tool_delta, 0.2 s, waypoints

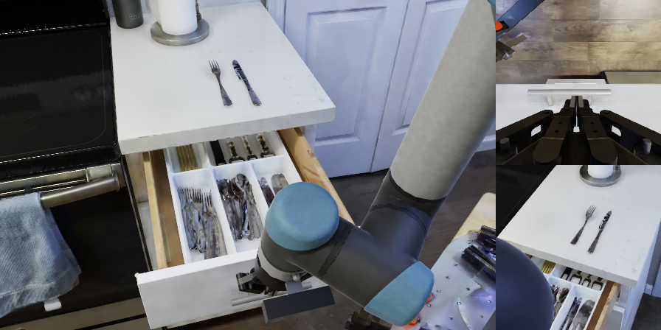R 39 644 424, -8 95 30, -97 0 -25, 1. Camera 584, 0 66 75, 100 0 0

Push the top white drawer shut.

R517496555500500500499
